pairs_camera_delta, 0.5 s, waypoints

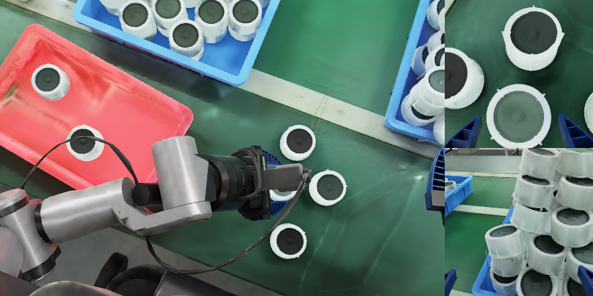R 390 18 818, 7 -89 44, 99 10 3, 102. L 102 66 981, 59 6 81, 12 98 -16, 65. Camera 1047, 0 -16 -99

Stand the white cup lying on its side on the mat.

L: position x=-12 y=-4 z=-30 rotation rx=+0.0 ry=+0.5 rz=-0.3 grip=+9
